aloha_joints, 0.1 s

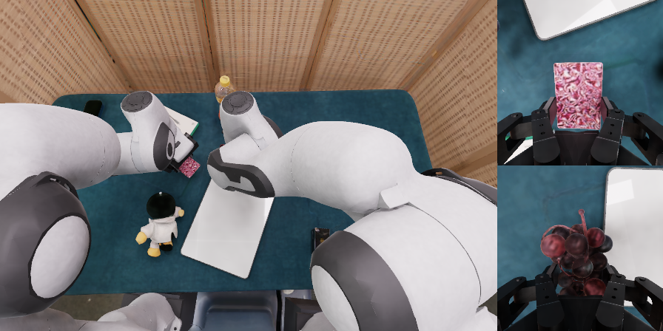R joints 15 26 15 -122 -13 145 97, 490 35 69, -1 -3 -100, -98 22 0, 49. L joints 2 16 -3 -141 -11 154 87, 472 233 57, -3 -9 -100, -84 54 -2, 52. Camera 169 -7 878, 35 3 -93, 10 -100 1
[0.032, 0.275, -0.051, -2.459, -0.192, 2.694, 1.511, 0.62, 0.270, 0.447, 0.255, -2.134, -0.232, 2.535, 1.699, 0.58]

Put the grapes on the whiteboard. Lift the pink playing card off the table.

[0.153, 0.178, -0.121, -2.473, -0.454, 2.525, 1.715, 0.14, 0.259, 0.354, 0.299, -2.278, -0.205, 2.606, 1.677, 0.11]
